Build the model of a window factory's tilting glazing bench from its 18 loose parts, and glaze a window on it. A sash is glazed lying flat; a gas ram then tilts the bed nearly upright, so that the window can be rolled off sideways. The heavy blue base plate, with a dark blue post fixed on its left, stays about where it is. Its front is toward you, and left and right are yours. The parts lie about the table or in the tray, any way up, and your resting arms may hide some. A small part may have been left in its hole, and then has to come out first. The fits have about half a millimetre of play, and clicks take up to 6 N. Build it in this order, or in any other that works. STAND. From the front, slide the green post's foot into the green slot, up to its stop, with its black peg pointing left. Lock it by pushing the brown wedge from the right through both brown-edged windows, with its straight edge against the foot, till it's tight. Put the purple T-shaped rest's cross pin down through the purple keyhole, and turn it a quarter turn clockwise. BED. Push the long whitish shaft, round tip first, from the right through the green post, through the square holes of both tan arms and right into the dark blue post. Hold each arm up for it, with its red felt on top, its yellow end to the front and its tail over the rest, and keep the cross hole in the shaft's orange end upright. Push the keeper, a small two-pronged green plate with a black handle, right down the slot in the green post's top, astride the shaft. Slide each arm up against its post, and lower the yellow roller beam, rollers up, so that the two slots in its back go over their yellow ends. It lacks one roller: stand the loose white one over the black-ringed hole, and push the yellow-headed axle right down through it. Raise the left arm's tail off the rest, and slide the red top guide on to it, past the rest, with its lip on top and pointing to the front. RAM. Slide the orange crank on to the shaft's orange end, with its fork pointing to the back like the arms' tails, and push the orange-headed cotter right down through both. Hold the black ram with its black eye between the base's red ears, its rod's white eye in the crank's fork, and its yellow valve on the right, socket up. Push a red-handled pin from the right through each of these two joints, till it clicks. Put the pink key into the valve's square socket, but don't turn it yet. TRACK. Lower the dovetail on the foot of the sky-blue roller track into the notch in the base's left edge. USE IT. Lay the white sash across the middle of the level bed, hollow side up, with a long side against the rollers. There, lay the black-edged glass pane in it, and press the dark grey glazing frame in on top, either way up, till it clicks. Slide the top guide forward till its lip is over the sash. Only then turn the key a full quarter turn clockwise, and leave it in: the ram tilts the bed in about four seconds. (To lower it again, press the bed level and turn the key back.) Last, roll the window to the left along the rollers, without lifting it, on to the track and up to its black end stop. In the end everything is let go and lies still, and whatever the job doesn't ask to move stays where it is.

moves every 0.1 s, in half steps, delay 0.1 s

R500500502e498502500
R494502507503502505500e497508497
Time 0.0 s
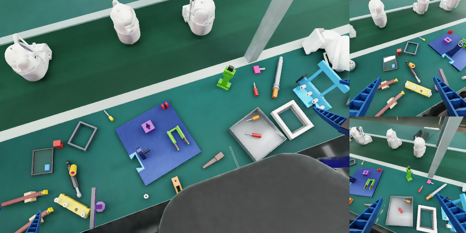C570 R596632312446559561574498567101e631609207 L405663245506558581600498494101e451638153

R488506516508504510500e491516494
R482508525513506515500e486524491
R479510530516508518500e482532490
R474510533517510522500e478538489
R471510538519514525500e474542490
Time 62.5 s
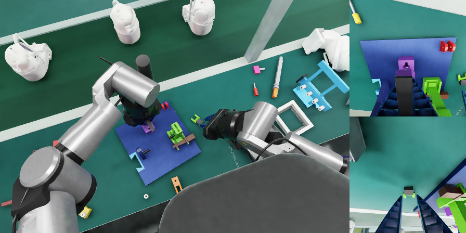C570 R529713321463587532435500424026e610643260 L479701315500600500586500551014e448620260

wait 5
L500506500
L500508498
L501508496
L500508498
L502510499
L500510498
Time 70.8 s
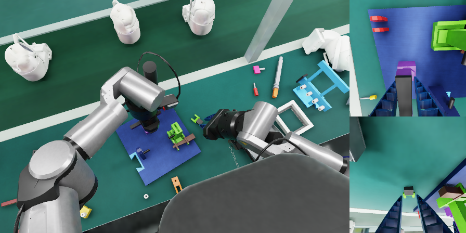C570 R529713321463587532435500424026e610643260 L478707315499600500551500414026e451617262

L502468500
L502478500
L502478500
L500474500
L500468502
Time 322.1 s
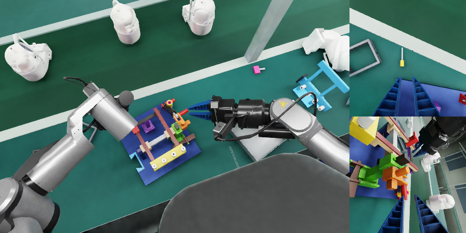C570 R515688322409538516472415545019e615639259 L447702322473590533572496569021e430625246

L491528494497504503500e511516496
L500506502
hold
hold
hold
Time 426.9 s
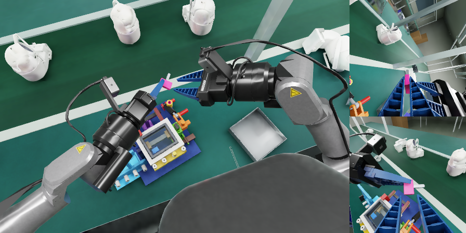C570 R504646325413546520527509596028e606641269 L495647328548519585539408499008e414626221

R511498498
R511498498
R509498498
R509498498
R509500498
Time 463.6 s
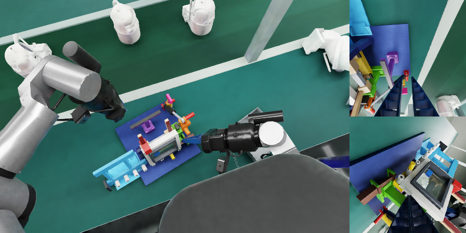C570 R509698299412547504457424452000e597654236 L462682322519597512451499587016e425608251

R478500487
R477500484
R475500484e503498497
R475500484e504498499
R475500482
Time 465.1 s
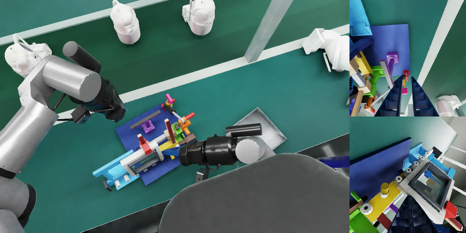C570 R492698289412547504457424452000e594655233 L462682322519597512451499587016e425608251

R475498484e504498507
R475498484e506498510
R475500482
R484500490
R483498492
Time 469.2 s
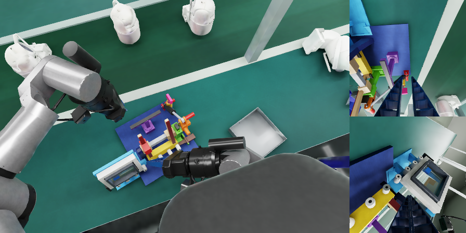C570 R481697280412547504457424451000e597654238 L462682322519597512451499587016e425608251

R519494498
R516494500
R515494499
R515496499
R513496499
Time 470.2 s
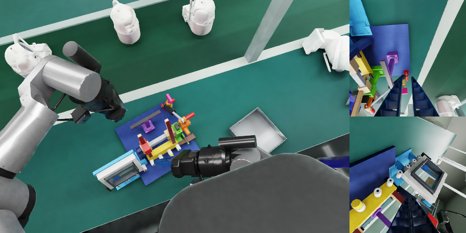C570 R487694280412547504457424451000e602652238 L462682322519597512451499587016e425608251

R509498498
R508498500
R506498499
R506498499500500500530
R508498500500500500530
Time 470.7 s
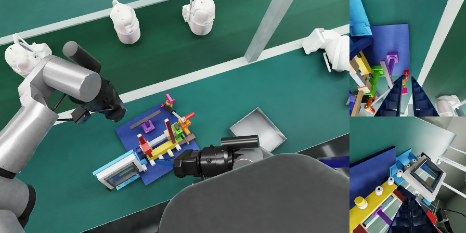C570 R489693280412547504457424451004e604651237 L462682322519597512451499587016e425608251

R508498500500500500522
R508498500500500500505
R508498500
R508498500
R504498499
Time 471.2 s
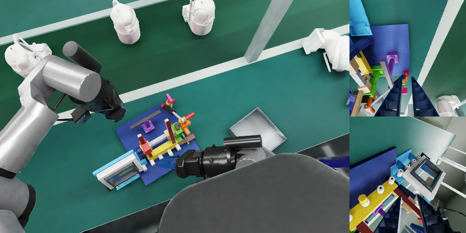C570 R490692280412547504457424451029e605651237 L462682322519597512451499587016e425608251

hold
hold
hold
hold
hold
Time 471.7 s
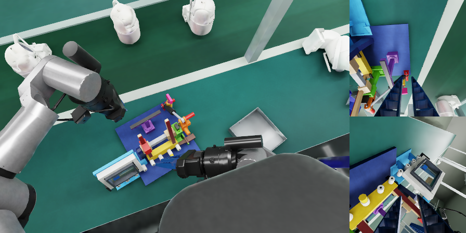C570 R491692280412547504457424451029e605650237 L462682322519597512451499587016e425608251

hold
hold
hold
hold
hold
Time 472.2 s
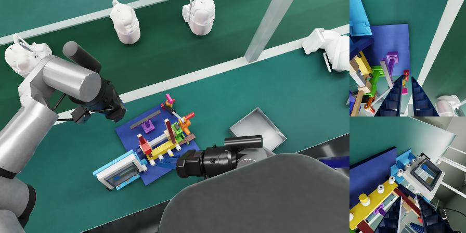C570 R491692280412547504457424451029e605650237 L462682322519597512451499587016e425608251

hold
hold
hold
hold
hold
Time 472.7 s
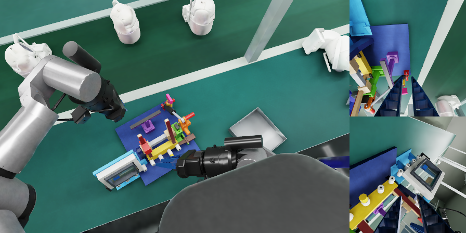C570 R491692280412547504457424451029e605650237 L462682322519597512451499587016e425608251

done
